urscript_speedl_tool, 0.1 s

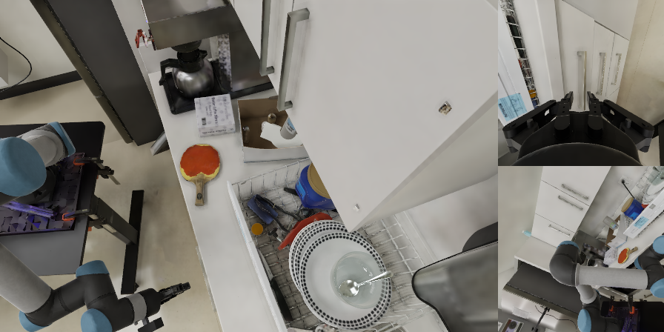R -214 1097 115, 61 70 37, -67 70 -24, 31. Camera 1076, 0 89 46, 100 0 0

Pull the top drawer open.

speedl(in_tool([0.019, 0.009, 0.047, 0.00, 0.00, 0.00]), a=5)
rq_move(164)
